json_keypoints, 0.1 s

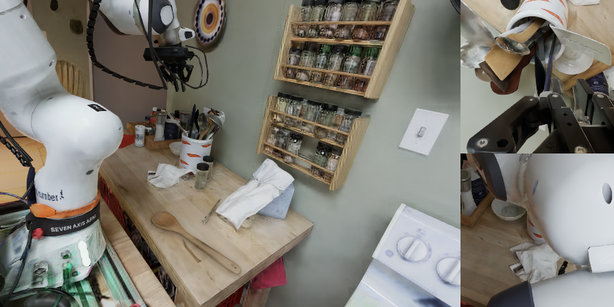R 422 258 380, 43 13 -89, -61 77 -18, 23. Camera -82 -529 495, 69 63 -36, 71 -68 18
{"arm": {"points": [371.2, 243.0, 487.8, 435.7, 241.8, 384.4, 409.2, 274.9, 376.5]}}

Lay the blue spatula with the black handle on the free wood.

{"arm": {"points": [398.7, 261.5, 476.9, 464.5, 263.7, 374.2, 439.3, 298.7, 368.1]}}
